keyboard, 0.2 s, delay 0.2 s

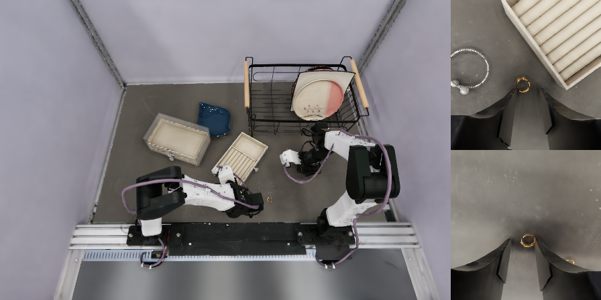R 289 929 408, -36 93 -7, -14 1 99, 37. L -23 925 310, -19 71 67, 95 -4 31, 37. Camera 946, -3 88 48, 100 3 0

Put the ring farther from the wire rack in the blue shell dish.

R> x1 L> x1
